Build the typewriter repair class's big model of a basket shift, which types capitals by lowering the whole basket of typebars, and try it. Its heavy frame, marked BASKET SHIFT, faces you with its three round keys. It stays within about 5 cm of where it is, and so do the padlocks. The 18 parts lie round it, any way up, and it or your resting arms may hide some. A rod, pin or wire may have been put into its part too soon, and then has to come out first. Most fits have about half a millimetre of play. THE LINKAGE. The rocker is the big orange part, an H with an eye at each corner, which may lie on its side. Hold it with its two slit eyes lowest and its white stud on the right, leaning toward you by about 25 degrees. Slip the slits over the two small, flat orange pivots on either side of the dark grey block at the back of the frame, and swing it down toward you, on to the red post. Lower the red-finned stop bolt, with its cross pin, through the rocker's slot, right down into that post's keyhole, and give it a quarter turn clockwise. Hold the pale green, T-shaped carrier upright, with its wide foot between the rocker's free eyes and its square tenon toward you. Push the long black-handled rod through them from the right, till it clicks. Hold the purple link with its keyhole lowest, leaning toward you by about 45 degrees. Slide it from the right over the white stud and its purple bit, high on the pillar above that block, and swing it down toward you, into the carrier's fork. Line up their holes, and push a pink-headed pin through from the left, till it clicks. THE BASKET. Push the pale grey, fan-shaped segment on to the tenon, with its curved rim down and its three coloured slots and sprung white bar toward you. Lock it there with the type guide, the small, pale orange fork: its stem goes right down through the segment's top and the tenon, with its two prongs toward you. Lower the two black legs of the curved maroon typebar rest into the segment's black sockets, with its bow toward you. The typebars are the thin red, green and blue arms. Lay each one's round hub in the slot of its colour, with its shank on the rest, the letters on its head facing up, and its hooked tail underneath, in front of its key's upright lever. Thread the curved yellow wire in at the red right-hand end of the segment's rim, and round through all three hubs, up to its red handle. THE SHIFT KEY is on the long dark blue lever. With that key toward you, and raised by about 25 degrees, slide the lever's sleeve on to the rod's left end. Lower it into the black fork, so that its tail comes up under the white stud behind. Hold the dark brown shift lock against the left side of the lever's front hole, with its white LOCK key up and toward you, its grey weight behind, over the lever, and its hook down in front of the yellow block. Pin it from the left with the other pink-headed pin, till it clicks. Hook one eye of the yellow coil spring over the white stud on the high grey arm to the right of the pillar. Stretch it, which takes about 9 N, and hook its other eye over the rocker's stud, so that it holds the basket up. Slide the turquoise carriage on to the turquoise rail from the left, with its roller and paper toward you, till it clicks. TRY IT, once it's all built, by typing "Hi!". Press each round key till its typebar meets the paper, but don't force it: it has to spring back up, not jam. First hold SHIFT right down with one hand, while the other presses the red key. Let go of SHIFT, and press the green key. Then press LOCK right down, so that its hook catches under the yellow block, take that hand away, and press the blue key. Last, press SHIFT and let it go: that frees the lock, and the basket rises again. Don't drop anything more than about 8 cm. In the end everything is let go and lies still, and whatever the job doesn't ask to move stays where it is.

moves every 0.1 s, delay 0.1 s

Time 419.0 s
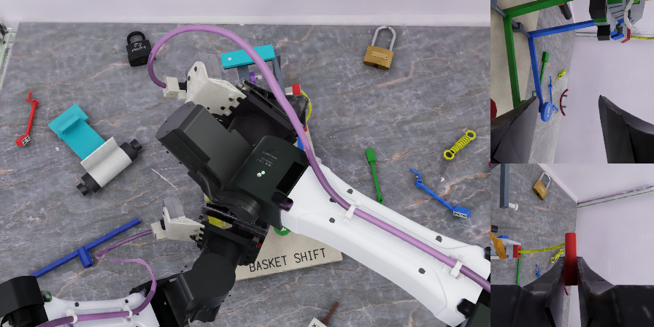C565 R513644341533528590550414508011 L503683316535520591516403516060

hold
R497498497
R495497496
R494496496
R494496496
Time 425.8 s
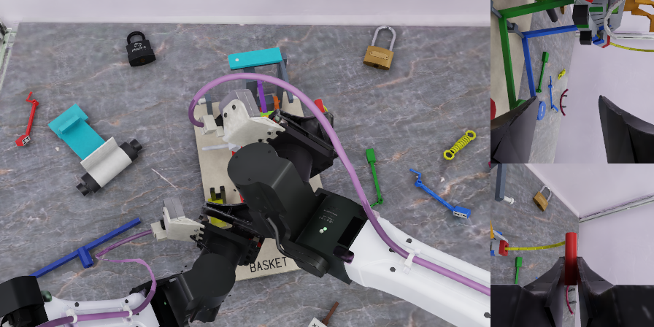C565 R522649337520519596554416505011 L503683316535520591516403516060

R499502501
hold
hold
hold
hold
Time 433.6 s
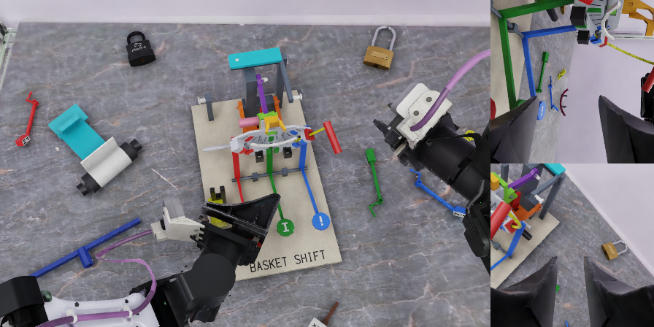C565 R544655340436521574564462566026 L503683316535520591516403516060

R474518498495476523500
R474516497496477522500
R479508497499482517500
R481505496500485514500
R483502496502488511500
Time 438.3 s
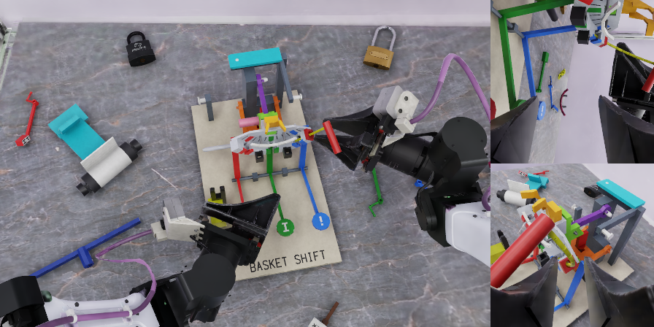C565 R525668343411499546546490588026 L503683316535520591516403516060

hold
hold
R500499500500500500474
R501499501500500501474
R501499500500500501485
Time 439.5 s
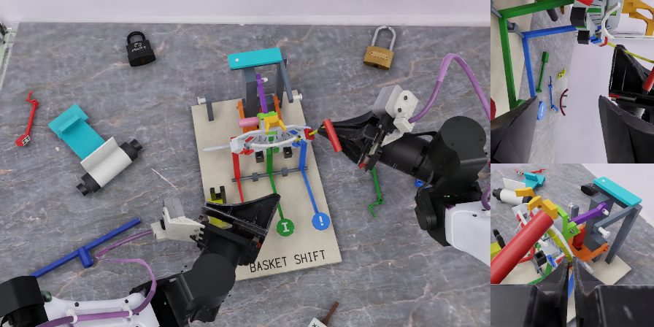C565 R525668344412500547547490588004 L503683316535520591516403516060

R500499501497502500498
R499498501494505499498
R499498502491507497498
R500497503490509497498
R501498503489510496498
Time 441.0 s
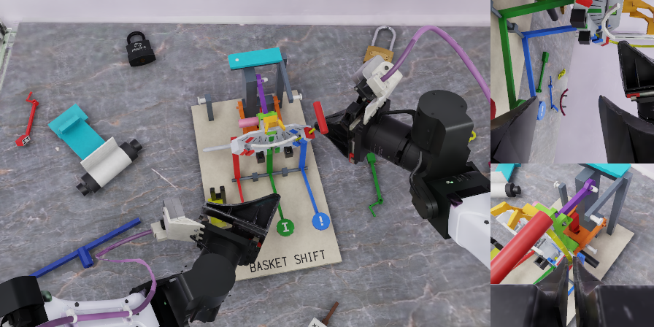C565 R524667346426526562565507576004 L503683316535520591516403516060

R507490499504503486498
R507488498506502484498
R507485498507502482497
R507483498508502481497
R507481498509501480497
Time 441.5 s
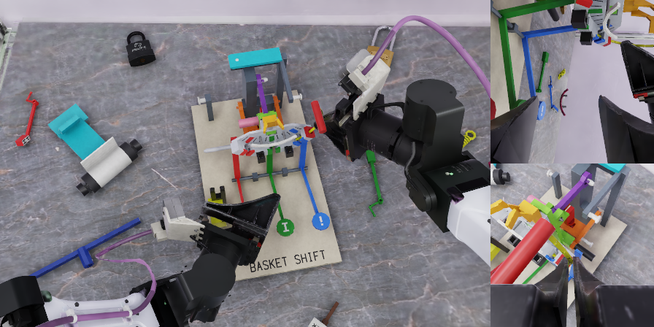C565 R524667346431536563567500574004 L503683316535520591516403516060

R507478498510500480497
R506476498511500479497
R505476497511499479496
R505475498512499479496
R506475498513498477496
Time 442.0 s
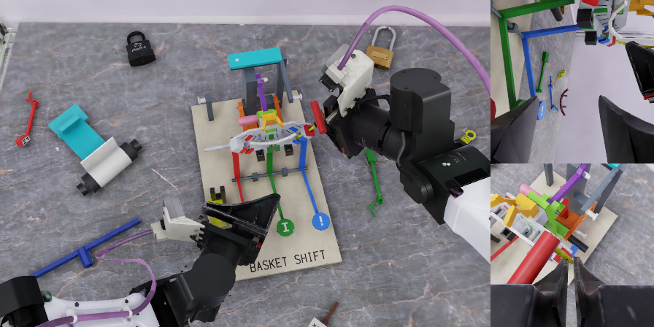C565 R523664345438546564569492572005 L503683316535520591516403516060

R500500500500500500496
R500500500500500500496
R502502500
R497495499504497498496
R497493499505497497496
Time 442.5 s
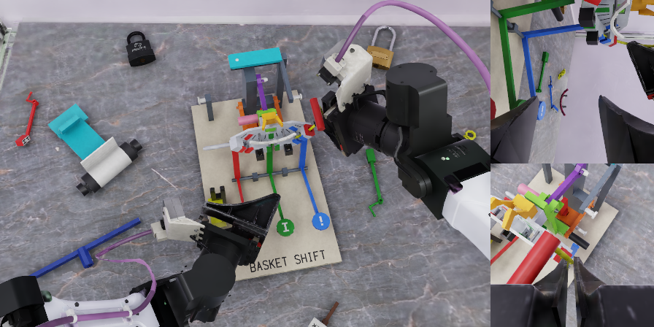C565 R523665345440548564571495570005 L503683316535520591516403516060

R497493499505497497496
R499495500505498498496
R501497500505498500496
R502498501506499502496
R504499502506499503496
R505497503506500504496
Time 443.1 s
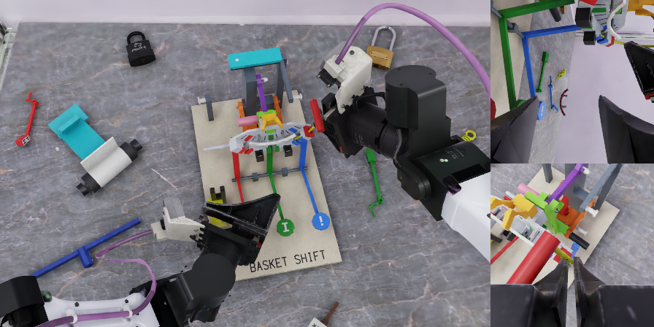C565 R523667345439547564571496570005 L503683316535520591516403516060

R505494503506500505496
R506494504506501505496
R507494505506501504496
R507492506506502503497
R508490507507503501497
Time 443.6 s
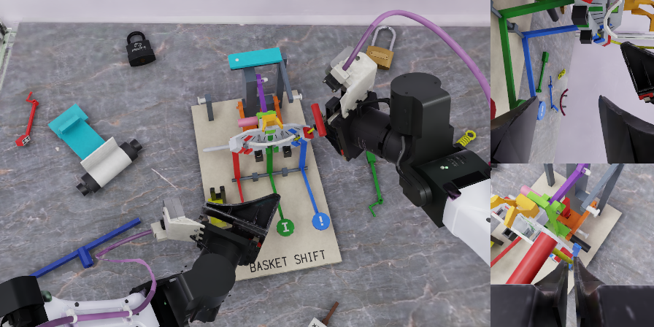C565 R524667345437543564570498571004 L503683316535520591516403516060

R508488508507503500497
R509486509508504500497
R510484510509504500497
R511482511509505499497
R510481511510505497497
R510479510510505495497
R510477510511505492497
R511475510511505489497
R513476512511506490497
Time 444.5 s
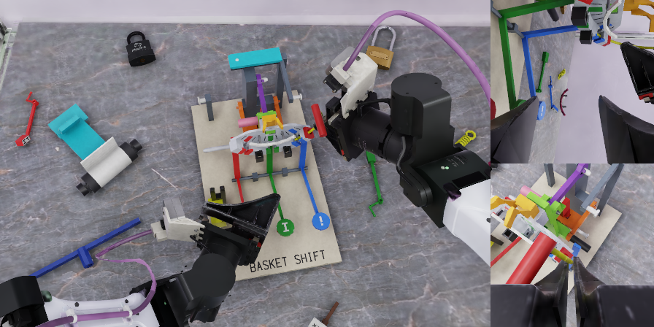C565 R524667345438544564570496571004 L503683316535520591516403516060

R513477512511506492497
R513479512511505493497
R513479512512505493497
R513479512512504493497
R513479512511504493497
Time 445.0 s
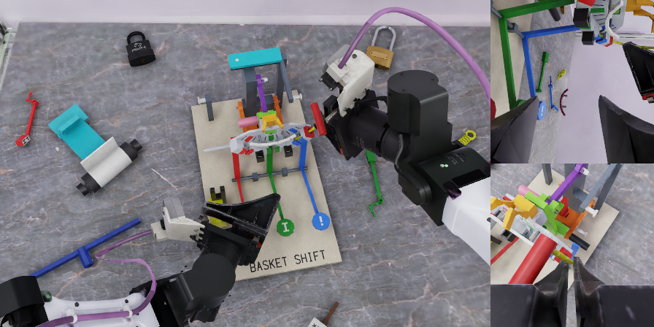C565 R524666345439546565571495570004 L503683316535520591516403516060

R512480511511504494497
R511482510511504494497
R510485510510504495497
R510488510509504495497
R510490510508504496497
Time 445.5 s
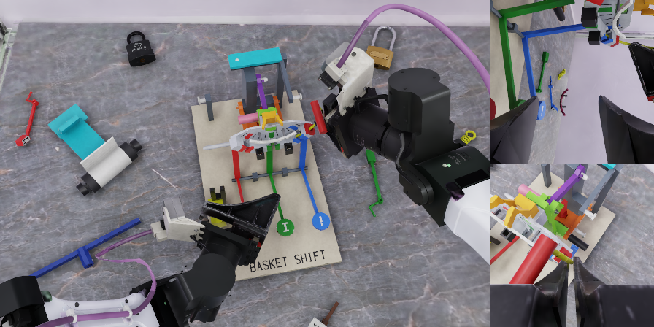C565 R523664345439545566570492571004 L503683316535520591516403516060

R510490510508504496497
R510491510507504496497
R510491510507504496497
R510492510507504497497
R511493511504505498497
R513495512501506500497
R513496512499506501497
R514497513497507503497
R514497514495507504497
R514498514493507505497
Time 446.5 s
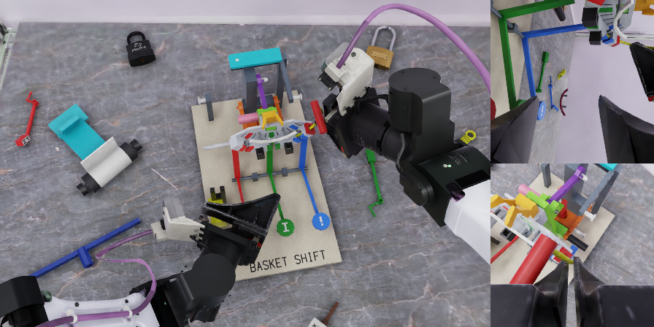C565 R523663345439545566570492571004 L503683316535520591516403516060

R515499514491508507497
R515500514490508508497
R515501514489508510497
R514502514488509511497
R503511506485506513497
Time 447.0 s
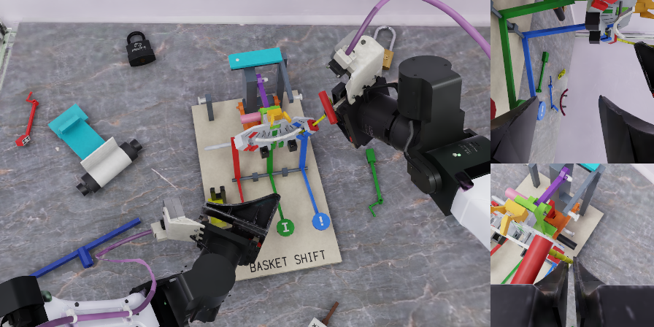C565 R528659349443545569573490567004 L503683316535520591516403516060

R498518503484504513497
R498517503484504513497
R498517503485504513497
R498517503485504513497
R498517503485505513497
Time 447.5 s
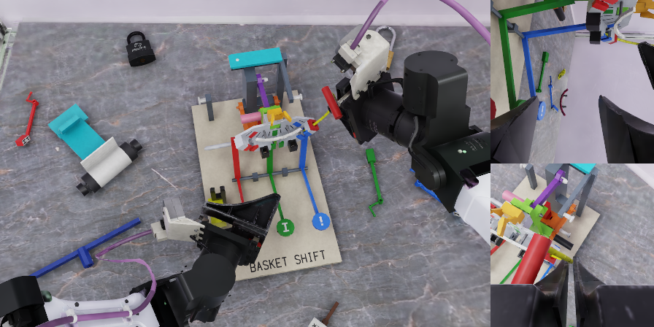C565 R528659349443545568573490568004 L503683316535520591516403516060

R498517503485504513497
R498518503485505513497
R496516501486504511497
R494514499487504509497
R493512498488504507497
R493511497489505505497
R491512496489505504497
R490513495490504504497
R487514494489503505497
R480521489486500507497
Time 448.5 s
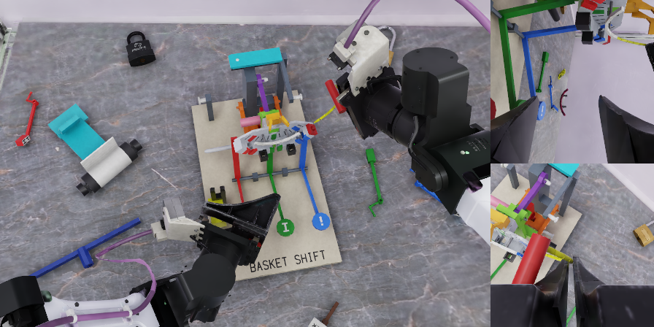C565 R534651354457541581578471556004 L503683316535520591516403516060

R469538475478494509497
R463550468473491510497
R458555466471489512497
R458556467470488515497
R459557468469488516497
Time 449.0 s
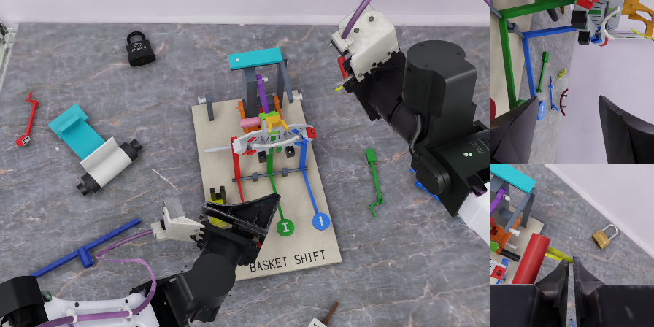C565 R536645355466536587578459548004 L503683316535520591516403516060

R460558468468487517497
R459558468468487518497
R458558468468486518497
R460557468468487518497
R462555469469488518497
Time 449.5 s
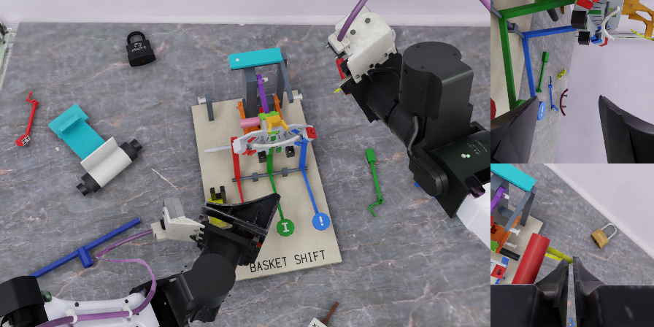C565 R534648354465539585577461550004 L503683316535520591516403516060

R467547471472490517497
R473534473477491517497
R477521476482493516497
R479510481487494515497
R482503486491495513497
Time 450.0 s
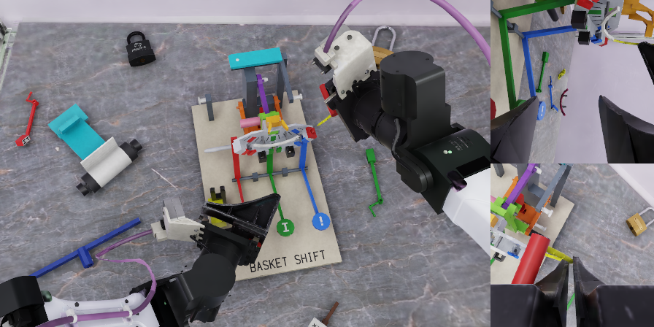C565 R530660350459552575577475559004 L503683316535520591516403516060

R485499490494496511497
R487498493496496509497
R490496495498497507497
R492495497499497506497
R493494499500497505497
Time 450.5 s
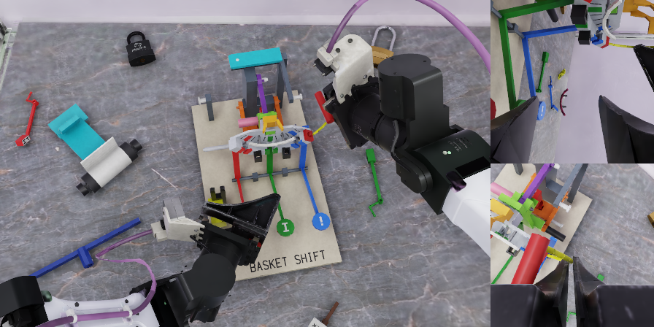C565 R528661347455554571577484561004 L503683316535520591516403516060

R493493500501497504497
R493492500502497503497
R493493500502498503497
R493493500502498502497
R494493500502498502497
R494493500502498502497
R494493500502498502497
R505491502502498502497
R515489504
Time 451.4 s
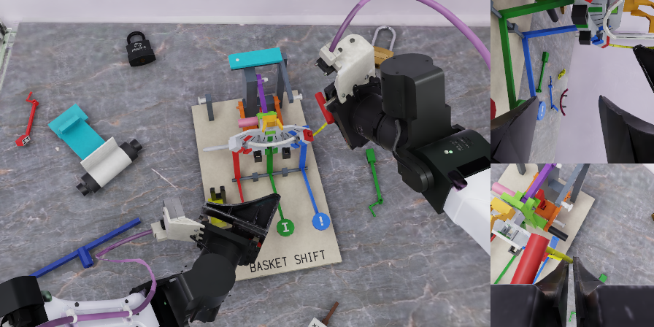C565 R528661347453554570577486562004 L503683316535520591516403516060

R523492502499499501497
R530495499497500498497
R536505490492502493497
R542514481487503488497
R541517481487504487497
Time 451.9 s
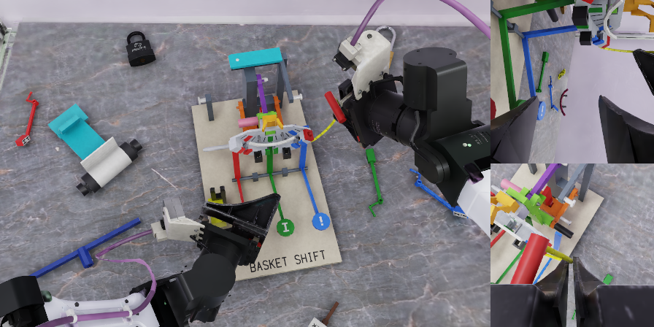C565 R531661345445554564574496567004 L503683316535520591516403516060

R547526477483504483497
R552534474480505481497
R550533476482505481497
R552537474480505480497
R553540470478503479497
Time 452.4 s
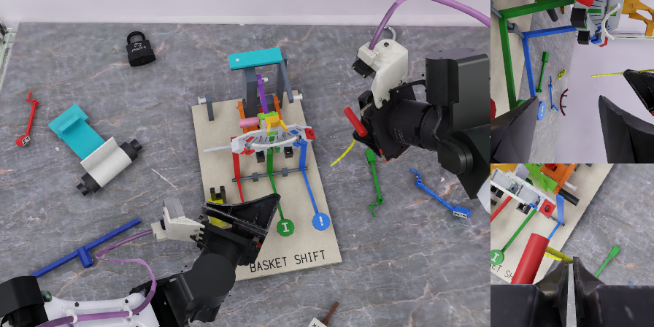C565 R539666338448567554574503567004 L503683316535520591516403516060

R550536473479503480497
R552539471477503479497
R553541468475502479497
R550538469477501480497
R553539466476501479497
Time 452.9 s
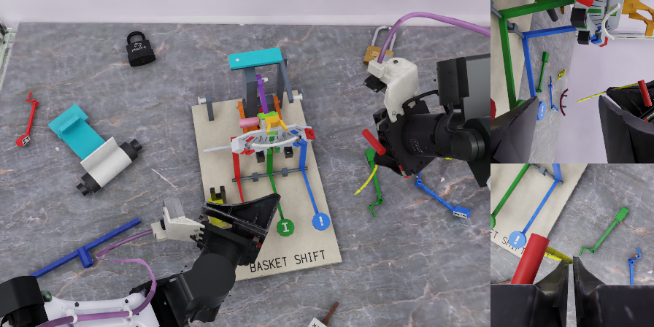C565 R549674331455580539575510565004 L503683316535520591516403516060

R554538462475500479497
R551534465477500479497
R555535462475499478497
R557536458473499477497
R554533460475498478497
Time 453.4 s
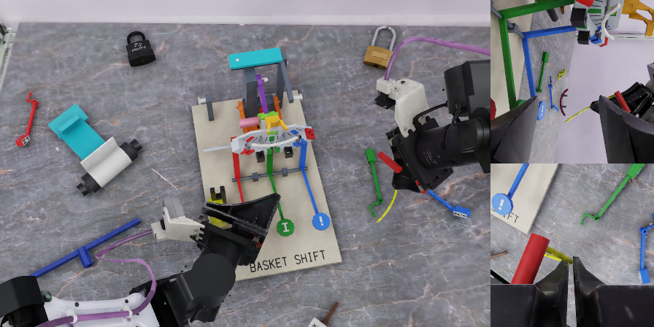C565 R557682324461589523577517562004 L503683316535520591516403516060

R556533457473498478497
R557533452471497478497
R551528456474496480497
R547524458476496481497
R547524452474495481497
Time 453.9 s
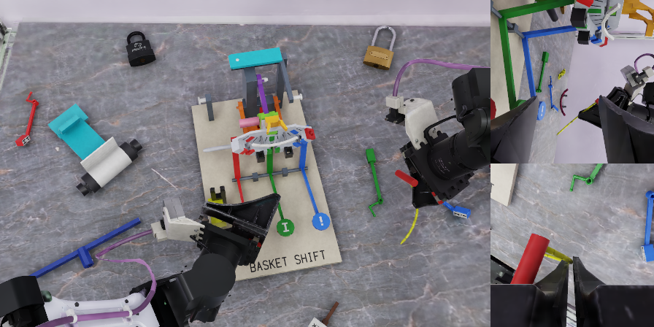C565 R566690320469595509579520558004 L503683316535520591516403516060

R553529446470495480497
R549526448471495481497
R545522451473494482497
R546519449472493483497
R552522444468493482497
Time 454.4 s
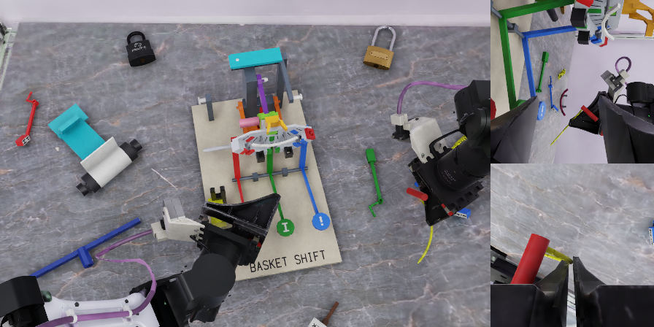C565 R573696314476597497581522554004 L503683316535520591516403516060

R548519446470493483497
R544515448471493484497
R542510448472491485497
R544510446471491485497
R545511444469492485497
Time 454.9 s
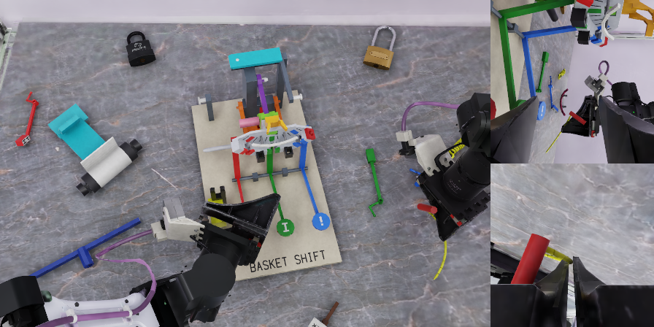C565 R580704309482597483583524550004 L503683316535520591516403516060

R542510445470492486497
R538507450472491488497
R535504453474490489497
R532501457477490490497
R529500460479490491497
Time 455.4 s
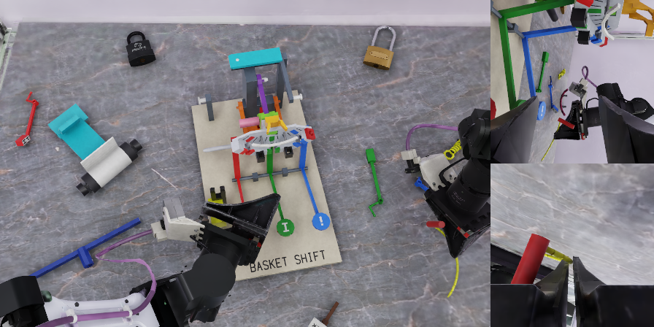C565 R586710303487595470585526545004 L503683316535520591516403516060

R526499463481490491497
R525501465481490492497
R525503465481491492497
R525504465482491492497
R524501465482491492497
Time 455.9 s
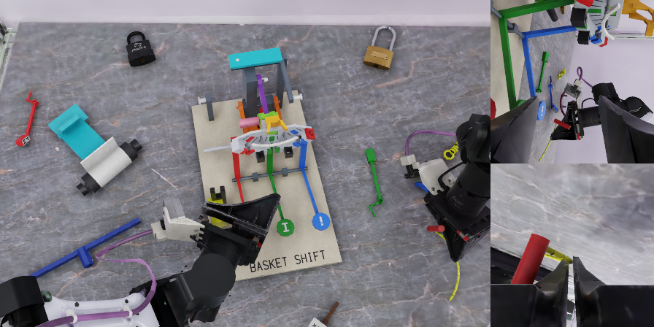C565 R586713303488594469585526545004 L503683316535520591516403516060

R524497465482491492497
R524495465482491492497
R524494465482491492497
R524493464482491492497
R524493464481491493497
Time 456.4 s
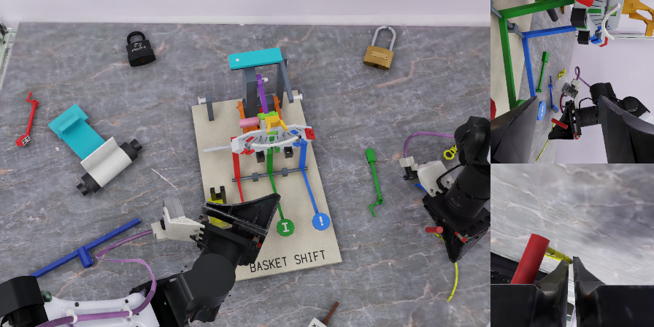C565 R587714302488594469585525546004 L503683316535520591516403516060

R522492466482491493497
R519490470484492494497
R514488476488493494497
R510488482491495495497
R507490487493497496497
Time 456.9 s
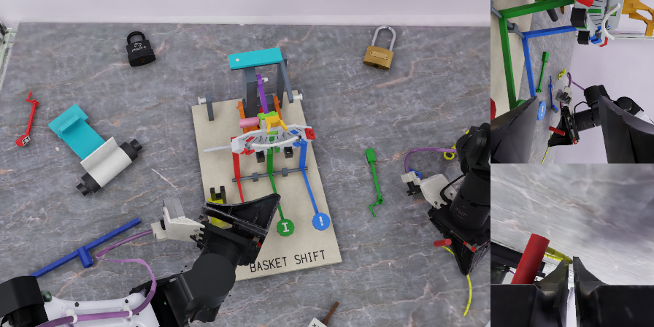C565 R591714296494591458583528548004 L503683316535520591516403516060

R504492492495499497497
R502495495
R500497499
hold
R499500503
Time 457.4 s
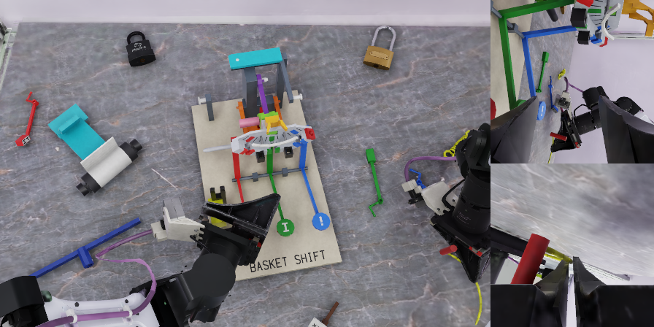C565 R592712293497588453583529548004 L503683316535520591516403516060

R499501503
R499501503
R499501503
R500500503
R500500503
R500500503
R500500503
R500500503
R500500503
R501500503
R501502503
R501504503501501499497
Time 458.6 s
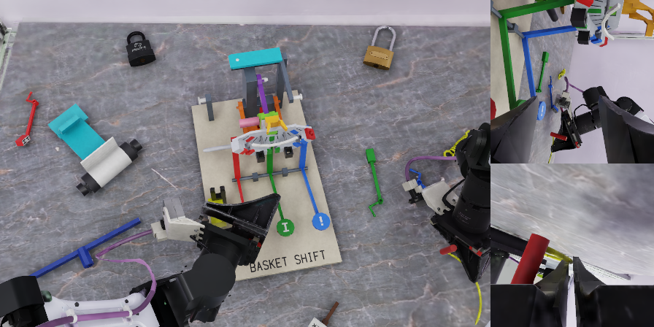C565 R592712293497588453583528548004 L503683316535520591516403516060

R501506503
R501508502
R501509502
R501510501500501499497
R501511500
